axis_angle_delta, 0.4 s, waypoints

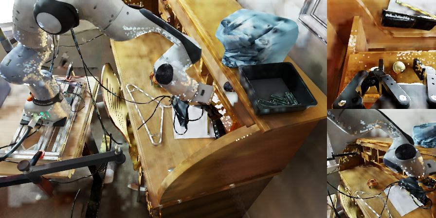R 739 -85 194, 62 21 -76, -31 95 0, 54. Camera 552 -757 1001, -3 64 -77, 100 4 0

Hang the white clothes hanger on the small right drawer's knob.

position: -8.0 -0.6 -0.6; rotation: 0.41 0.70 -0.59 14.8; gripper: 5.4
